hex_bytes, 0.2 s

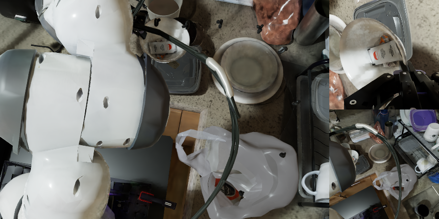R -65 874 486, 48 86 -16, -84 50 20, 5. Camera 1036, 0 96 28, 100 0 0

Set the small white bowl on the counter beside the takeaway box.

89BA516D28057486E1FFC
